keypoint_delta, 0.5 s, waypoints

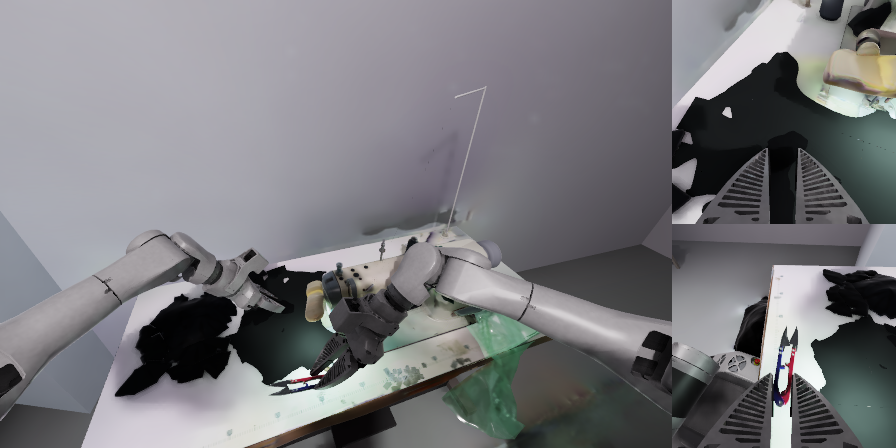R -37 588 307, -62 75 -21, -33 0 95, 23. L -176 628 541, 43 83 35, 63 0 -78, 34. Base. Camera 667, 0 54 84, 100 0 0

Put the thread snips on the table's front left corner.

R500500500492500522508500478 L496426477505501493495501506 B500500500
